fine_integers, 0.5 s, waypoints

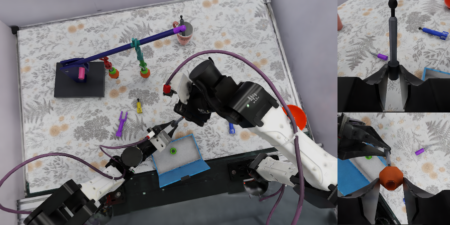R 227 -70 235, 17 52 -83, 86 -49 -13, 37. L 211 -23 112, 49 -87 -6, -87 -49 -9, 18. Camera 116 9 883, 18 -3 -98, -18 -98 0
22665,-7028,23483,-23447,-13074,-5910,3741,21122,-2321,11175,16142,-10442,15990,1760

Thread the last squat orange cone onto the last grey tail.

22346,-6615,24963,-23028,-13091,-6384,0,21920,-2941,14088,15179,-10260,16866,0
